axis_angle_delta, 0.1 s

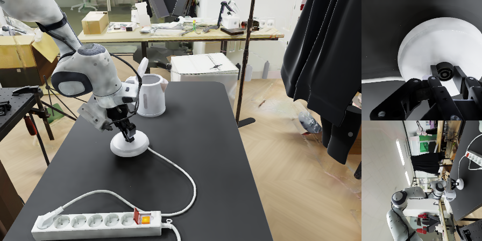R 569 37 67, 16 15 -98, -66 75 1, 28. Camera 742 -710 624, 1 84 -55, 100 -2 0

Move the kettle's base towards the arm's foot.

position: -2.4 -1.2 0.2; rotation: -0.03 -0.01 1.00 3.5; gripper: 0.0
